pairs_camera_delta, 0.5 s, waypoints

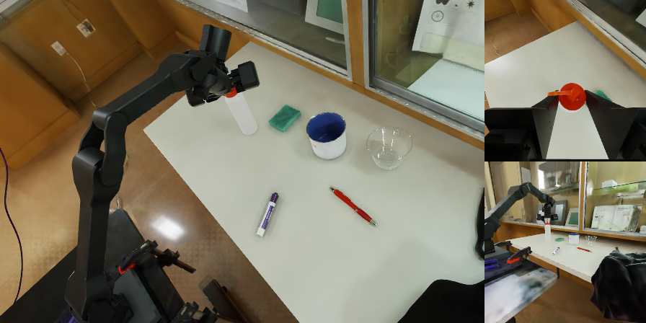R -36 -198 823, 22 -9 97, 94 -25 -24, 37. Camera 704, -34 -53 -78

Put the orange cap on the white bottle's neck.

position x=+3 y=+6 z=+8 rotation rx=+0.3 ry=+0.0 rz=-0.1 grip=-6
